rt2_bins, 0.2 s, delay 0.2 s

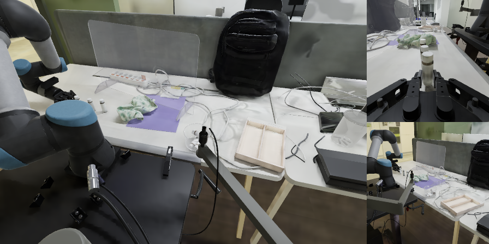R 342 356 46, 0 -95 -31, -100 0 0, 21. Camera -342 -419 596, 76 19 -63, 24 -97 0

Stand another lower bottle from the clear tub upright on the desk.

0 128 128 124 128 128 128 254
